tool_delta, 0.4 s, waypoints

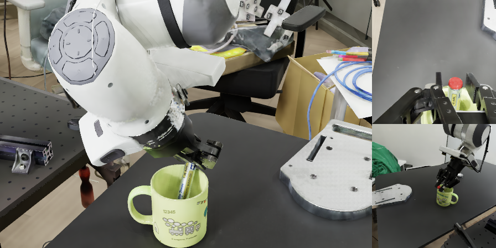R 10 439 604, 31 77 56, 88 -1 -48, 36. Camera 551, 0 53 85, 100 0 0

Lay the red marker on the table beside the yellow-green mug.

R497502499503500498500
